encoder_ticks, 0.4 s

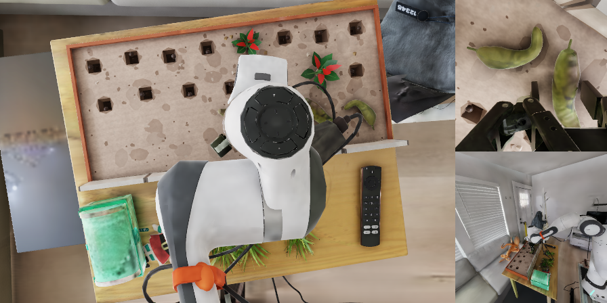R joints 0 12 3 -110 -2 123 -35, 605 40 43, 0 0 -100, -65 76 0, 48. Camera 602 102 777, -6 -5 -100, 0 -100 5
2053,2188,2087,795,2031,3450,1649,48

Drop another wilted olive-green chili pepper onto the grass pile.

2054,2178,2087,787,2030,3450,1655,48
